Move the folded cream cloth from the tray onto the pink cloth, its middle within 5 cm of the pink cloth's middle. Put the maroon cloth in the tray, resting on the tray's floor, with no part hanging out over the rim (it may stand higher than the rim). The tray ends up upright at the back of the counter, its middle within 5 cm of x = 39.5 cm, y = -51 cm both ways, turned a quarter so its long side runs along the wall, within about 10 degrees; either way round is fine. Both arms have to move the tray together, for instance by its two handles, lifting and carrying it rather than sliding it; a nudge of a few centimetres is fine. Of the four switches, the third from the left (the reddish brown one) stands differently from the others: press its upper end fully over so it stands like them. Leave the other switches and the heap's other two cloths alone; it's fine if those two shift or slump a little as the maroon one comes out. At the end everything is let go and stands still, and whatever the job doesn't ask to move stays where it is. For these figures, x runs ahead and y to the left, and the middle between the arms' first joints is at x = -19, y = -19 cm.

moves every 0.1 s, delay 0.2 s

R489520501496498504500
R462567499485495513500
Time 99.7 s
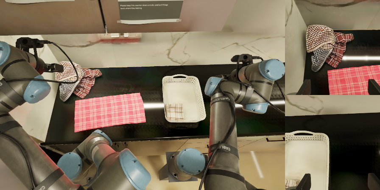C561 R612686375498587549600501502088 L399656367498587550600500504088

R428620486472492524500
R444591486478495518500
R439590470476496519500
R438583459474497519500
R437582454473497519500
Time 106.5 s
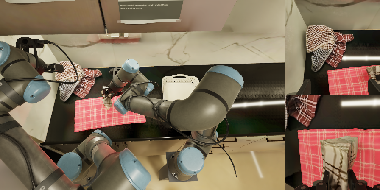C561 R441731368449586493585551513032 L399656367498587550600500504088

R483505488
R496502498
hold
hold
hold
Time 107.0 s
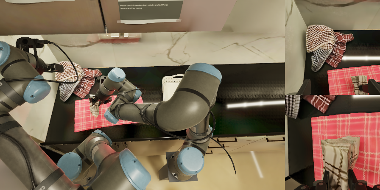C561 R431734361448585491584553514032 L399656367498587550600500504088

hold
hold
R502506501
R504511501
R505512500
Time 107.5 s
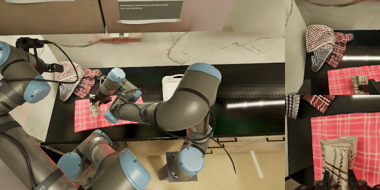C561 R431734362448585491584553514032 L399656367498587550600500504088

R508511500
R510511501
R510509501
R510508501
R512507501
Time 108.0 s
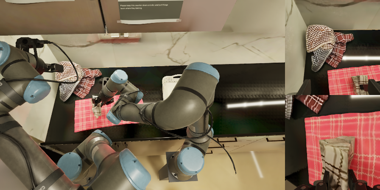C561 R434739362448585492584553514032 L399656367498587550600500504088

R511507501
R511507501
R512507502
R511507501
R511507501
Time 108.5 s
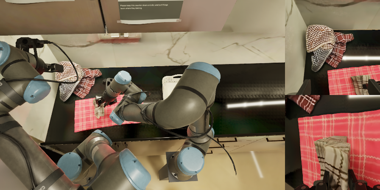C561 R439742363448585492584553514032 L399656367498587550600500504088

R512508501
R511507501
R511507501
R512508501
R513508502
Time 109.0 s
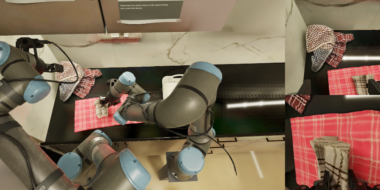C561 R443745364448585492584553514032 L399656367498587550600500504088

R512507501
R513507502
R512507501
R513506501
R514505501
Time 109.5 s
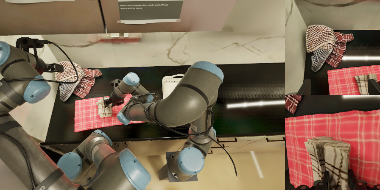C561 R449748365448585492584553514032 L399656367498587550600500504088

R512504501
R511502502
R513503502
R511502501
R509501500
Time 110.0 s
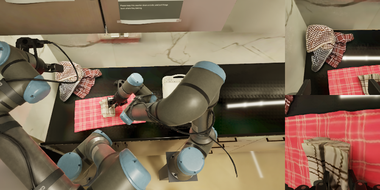C561 R455750366448585491584553514032 L399656367498587550600500504088

R508500501
R508501501
R505501500
R502500499500500500529
R502499499500500500529
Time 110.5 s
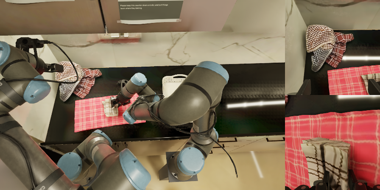C561 R458751366448585491584553514032 L399656367498587550600500504088

R501499499500500500529
R501499499500500500521
R504495500500500500510
R507490501
R515478502
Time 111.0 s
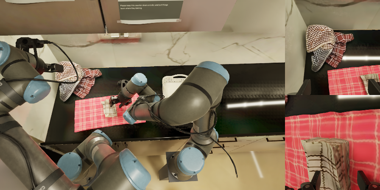C561 R458750366448585492584553514060 L399656367498587550600500504088

R520469503
R521453503
R519443503
R513437503
R510439502
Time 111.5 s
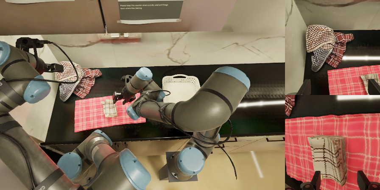C561 R466734367448585491584553514060 L399656367498587550600500504088

R504463501
R501484500
hold
hold
hold
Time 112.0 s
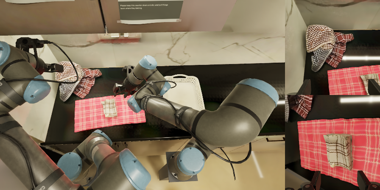C561 R469719368448585492584553514060 L399656367498587550600500504088

R503500503500501500500
R510501512500504499500
R523501525500508498500
R536502539500512497500
R551503549499515496500
R566504557499519495500
R581504561499522493500
R597504561499525493500
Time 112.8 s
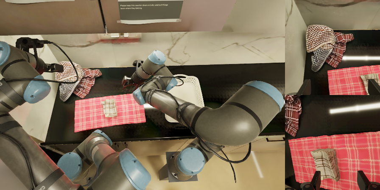C561 R487720385451587501587549497060 L399656367498587550600500504088

R611504557498527492500
R626504550497529492500
R637503541496530492500
R648503527495531492500
R654503512494532493500
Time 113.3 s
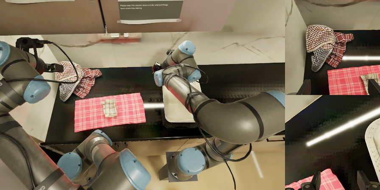C561 R541722409467593516582537457060 L399656367498587550600500504088

R658502494494532493500
R658502477493532493500
R599501480495520495500
R595501470495520496500
R605500455494523497500
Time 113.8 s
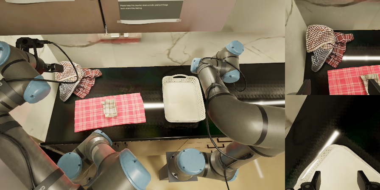C561 R609722405486597518555523420060 L399656367498587550600500504088

R593500459495520497500
R583500452495519498500
R587500439494521497500
R612499412492528497500
R594498411493525498500
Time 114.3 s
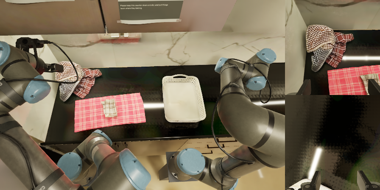C561 R650722383495599513527514405060 L399656367498587550600500504088

R580498412493522499500
R565498417494520499500
R551499426494517499500
R537499438496514500500
R526499454497510500500
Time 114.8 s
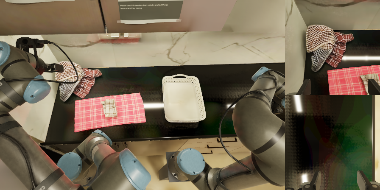C561 R684721343500600503493503400060 L399656367498587550600500504088

R515499472498506500500
R506500488
R501500497
hold
hold
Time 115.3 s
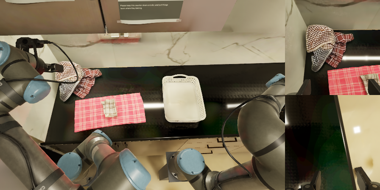C561 R691721330500600500483500401060 L399656367498587550600500504088

hold
L496514503499503501500
L488548508497509504500
L482590510494517507500
L485616506492521509500
L493612499492521508500
L500580496494515505500
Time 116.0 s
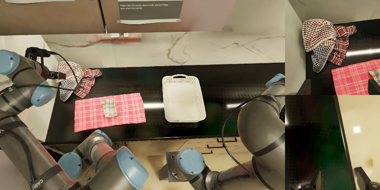C561 R691721330500600500483500401060 L394683370499589545599507487088

L501537497497508502500
L501509499
hold
hold
hold
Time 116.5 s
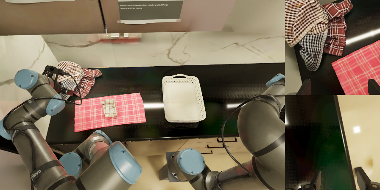C561 R691721330500600500483500401060 L394703369501592540596511473088

L500500503499501501500
L498500512497507502500
L496501526495514505500
L496504541493522507500
L499510554491527510500
L505518567490532511500
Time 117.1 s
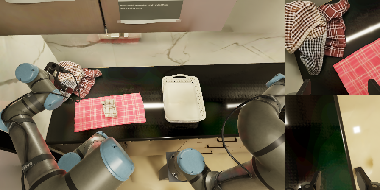C561 R691721330500600500483500401060 L394704377502594535590514458088

L512528576489534512500
L522538580489535512500
L530545579490534512500
L537549572491532511500
L538548561493528509500
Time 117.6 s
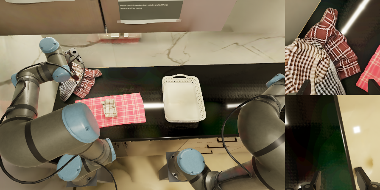C561 R691721330500600500483500401060 L401717410498598519552517416088

L534541546494522507500
L522527528496513505500
L510512512498506503500
L502502503
hold
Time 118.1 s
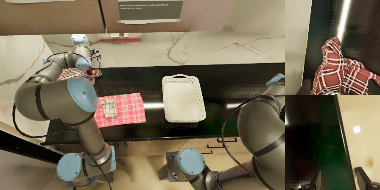C561 R691721330500600500483500401060 L414733429492599512523513404088

hold
hold
L502504503500499500480
L503508506500499500480
L503512507501499500482
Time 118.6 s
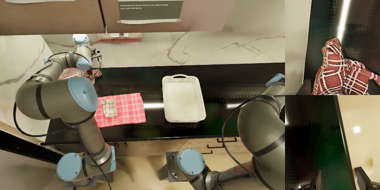C561 R691721330500600500483500401060 L414733429491599512522514403087

L503512507
L503513505
L503514505
L502514505
L502514505
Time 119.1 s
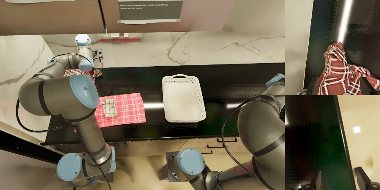C561 R691721330500600500483500401060 L416738432491599513523514404068

L502514504500499500500
L502515503
L502516503
L502517502
L501517501
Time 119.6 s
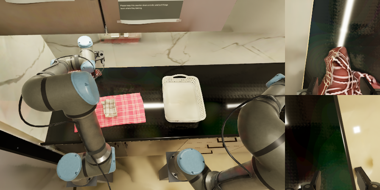C561 R691721330500600500483500401060 L416745434491599513524515404068

L501517501
L501517500
L501518500
L500512500
L500510500
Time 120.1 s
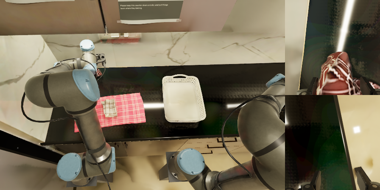C561 R691721330500600500483500401060 L417752434491599513524515404068

L500508499
L500508499
L500507499
L500504499499500500460
L500503499499500500460
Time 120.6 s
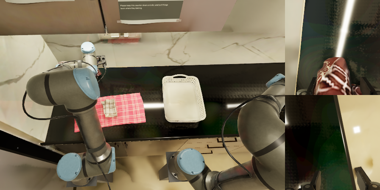C561 R691721330500600500483500401060 L417755434491599513524515404068

L500501499499500500460
L500501500500500500460
L500501500500500500460
L500501500500500500460
L506499500
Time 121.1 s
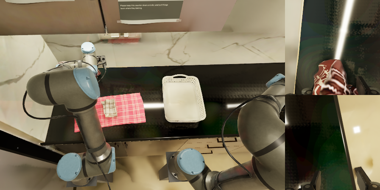C561 R691721330500600500483500401060 L417755434491599512524514404058

L512497502
L516495503
L515494505
L515494504
L515494505
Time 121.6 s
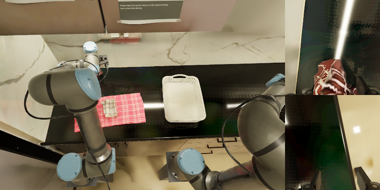C561 R691721330500600500483500401060 L421754435491599512524514404057

L514494504
L514493505
L514492504
L516484504
L518476503
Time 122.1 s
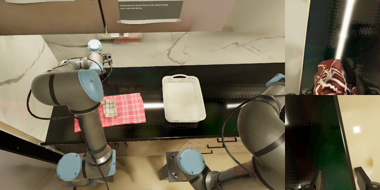C561 R691721330500600500483500401060 L428752436491599512524514404057

L518462503
L518456502
L514453501506500497490
L513456500511501495490
L510456499517502492490
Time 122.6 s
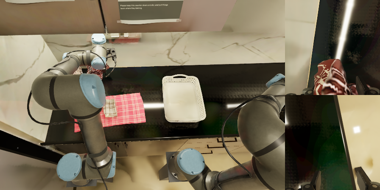C561 R691721330500600500483500401060 L436737437492599513524514404056

L509455498519503492490
L507454497521503491490
L508454497520503491490
L507455497520503491490
L508455497520503491490
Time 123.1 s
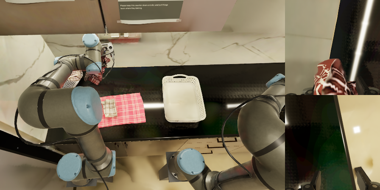C561 R691721330500600500483500401060 L441717436507591541523538411056

L508455497520503491490
L508454497520503491490
L506460497517502492490
L505466497515501494490
L503481499508501497490
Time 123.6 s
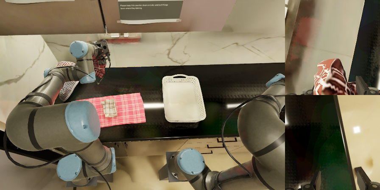C561 R691721330500600500483500401060 L445698434522573565527560425056

L501491500504500499490
L499498500
L499498500
hold
hold
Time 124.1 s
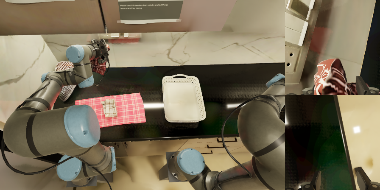C561 R691721330500600500483500401060 L445693434524567570528564429056

hold
hold
hold
hold
hold
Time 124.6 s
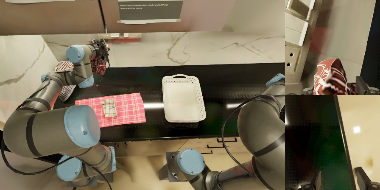C561 R691721330500600500483500401060 L445693434524567570528564429056

hold
hold
hold
hold
hold
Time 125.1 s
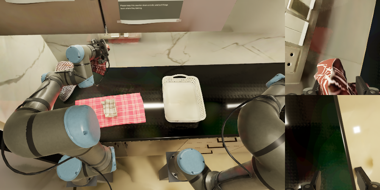C561 R691721330500600500483500401060 L445693434524567570528564429056

hold
hold
hold
hold
hold
hold
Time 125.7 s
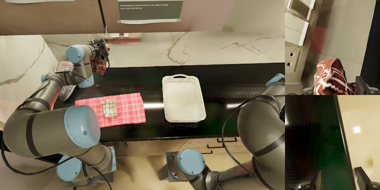C561 R691721330500600500483500401060 L445693434524567570529564429055

hold
hold
hold
hold
hold
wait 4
